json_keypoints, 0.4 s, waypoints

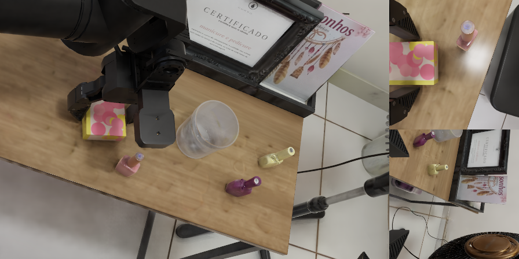R 266 -338 160, 79 21 -58, 26 -96 0, 108. L 396 127 18, 0 0 -100, -28 96 0, 78. Camera 79 241 715, 42 -34 -84, 16 -89 43
{"right": {"points": [171.8, -363.9, 228.7, 249.5, -276.6, 159.3, 283.3, -399.9, 159.8]}, "left": {"points": [395.8, 126.7, 137.7, 382.3, 173.4, 17.6, 409.8, 79.8, 17.7]}}

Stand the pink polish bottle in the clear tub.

{"left": {"points": [376.2, 113.7, 223.9, 378.3, 143.1, 103.7, 374.8, 83.3, 104.0]}}
